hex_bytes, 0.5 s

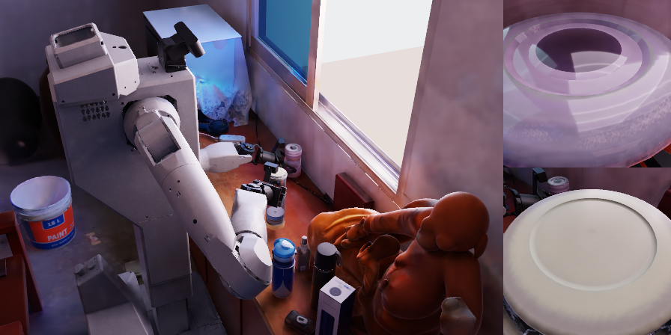R 80 1106 1467, 41 49 76, 88 -1 -47, 68. L 167 1248 1839, 92 37 11, 12 0 -99, 73. Camera 1293, 0 56 83, 100 0 0

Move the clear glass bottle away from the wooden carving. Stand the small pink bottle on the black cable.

89F7AFAC28208197F251281A7F27F98118197F145B
